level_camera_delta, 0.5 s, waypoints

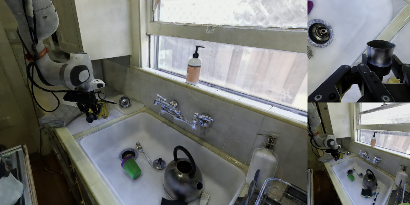R -328 477 726, 0 100 3, -98 0 17, 42. Camera 559, 1 46 89, 100 -2 0

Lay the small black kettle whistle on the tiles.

R407516571498495500460
